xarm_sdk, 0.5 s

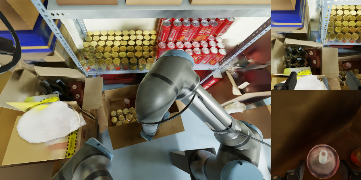R 484 -128 106, 46 -26 -85, -50 -87 -1, 67. L 374 367 794, 49 2 -87, 2 -100 -1, 87. Camera 148 58 1026, 41 -8 -91, -9 -100 4
right.set_servo_cartesian([483.7, -128.3, 105.6, -179.6, -31.9, -30.0])
right.set_gripper_position(646)
left.set_servo_cartesian([374.3, 366.6, 793.5, -179.5, -29.5, 0.8])
left.set_gripper_position(845)

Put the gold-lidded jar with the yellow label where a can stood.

right.set_servo_cartesian([483.1, -127.7, 126.9, -179.5, -31.9, -30.1])
right.set_gripper_position(650)
